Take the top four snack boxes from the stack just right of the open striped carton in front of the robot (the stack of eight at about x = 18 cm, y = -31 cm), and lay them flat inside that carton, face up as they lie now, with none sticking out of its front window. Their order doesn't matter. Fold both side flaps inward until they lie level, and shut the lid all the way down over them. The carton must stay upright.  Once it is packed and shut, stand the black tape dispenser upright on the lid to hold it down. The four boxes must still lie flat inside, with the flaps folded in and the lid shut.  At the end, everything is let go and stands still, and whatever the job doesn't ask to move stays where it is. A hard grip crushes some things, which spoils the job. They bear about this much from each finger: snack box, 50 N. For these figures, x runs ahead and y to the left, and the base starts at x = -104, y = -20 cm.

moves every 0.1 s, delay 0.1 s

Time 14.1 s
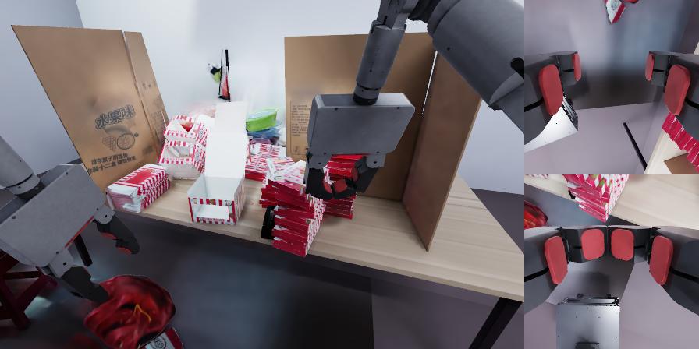C527 R545585388500593536600500501001e570517295 L405623362513596524529473592106e347531285 E500526

R501486502 L502491497498501502500
R501485502499502500499 L502489497
R501484502 L502490496499501502500
R501484502 L502490496499501502500
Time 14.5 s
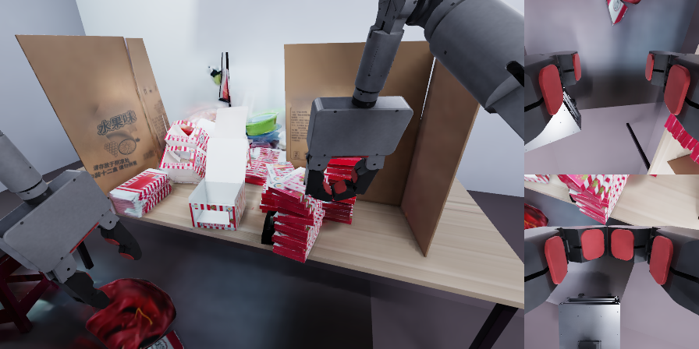C527 R545587390499593535600500501001e572518298 L406627360511597522529475592106e350531285 E500526

R502486502 L502491497499501502500
R502484503499501500499 L502489497499501501500
R501484502 L502490497498501501500
R501484502 L502490497498501502500
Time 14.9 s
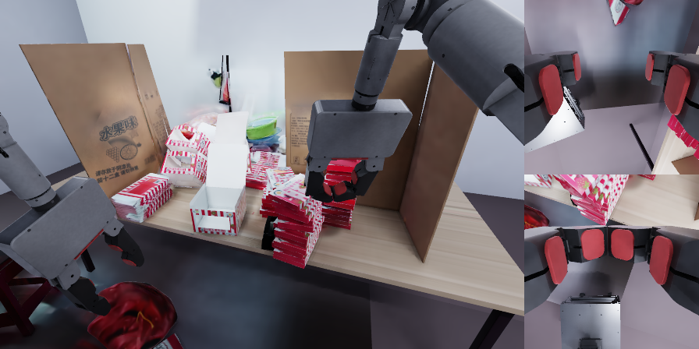C526 R546592397500594535600500499001e570522303 L406634366509597520532478592106e350535295 E500526

R501486502499501499499e499478501 L503491497e504481505
R501484503 L503490497499501501500
R501484502 L502490497499502502500
R501485502499501500499 L501490497
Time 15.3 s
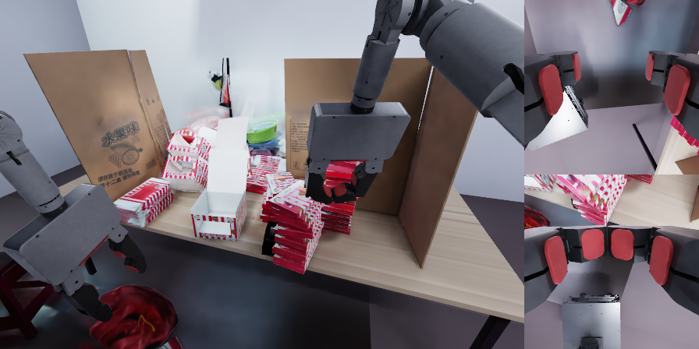C527 R546590394501594535600500499001e571519300 L408635360507598518534480592106e352532292 E500526

R501485502 L502490497499501501500
R501490501 L501491499
R501496501 L500494500
R500498500 L500495500
